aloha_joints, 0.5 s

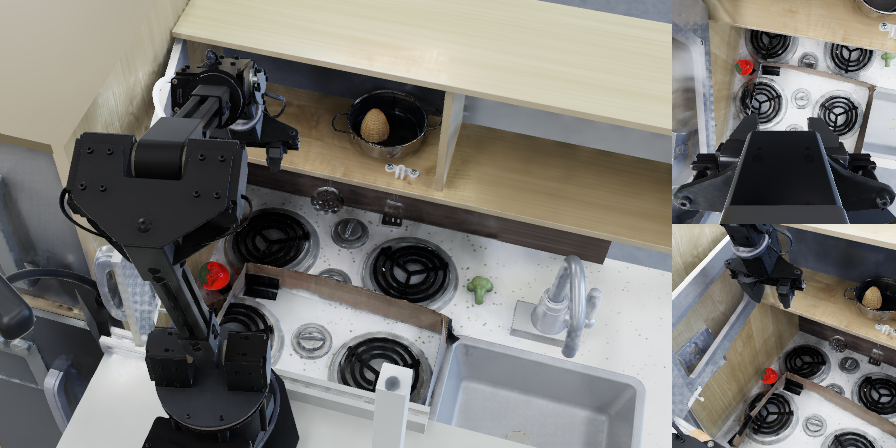R joints 12 -17 46 -1 40 1, 244 46 374, 32 4 -95, 16 -99 1, 33. Camera -365 -214 1084, 60 17 -78, 27 -96 0
[0.214, -0.290, 0.809, -0.015, 0.691, 0.022, 0.60]

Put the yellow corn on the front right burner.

[0.032, -0.024, 0.904, 0.019, -0.087, -0.029, 0.58]
